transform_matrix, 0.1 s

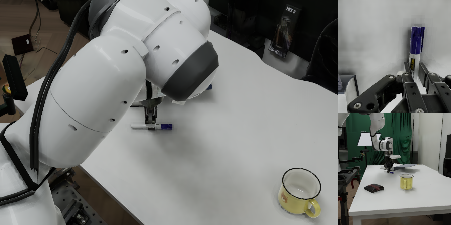R 481 216 15, 0 0 -100, -71 -71 0, 15. Camera -60 -417 938, 48 49 -72, 71 -70 0
matrix: 0.708 -0.707 -0.003 0.481 -0.707 -0.708 -0.001 0.216 -0.001 0.003 -1.000 0.015; gripper: 0.015

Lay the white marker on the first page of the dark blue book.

matrix: 0.701 -0.713 -0.010 0.482 -0.713 -0.701 0.000 0.217 -0.007 0.007 -1.000 0.015; gripper: 0.000
